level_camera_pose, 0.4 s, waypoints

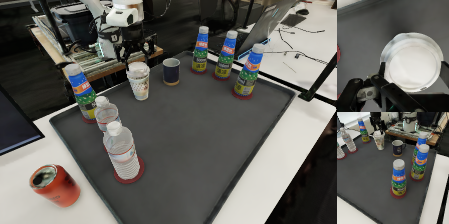R -127 329 583, -2 100 0, 88 2 48, 78. Camera 477, -1 71 71, 100 1 0
R468582396498600500588502548078

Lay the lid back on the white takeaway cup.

R468582395500600500587500549038
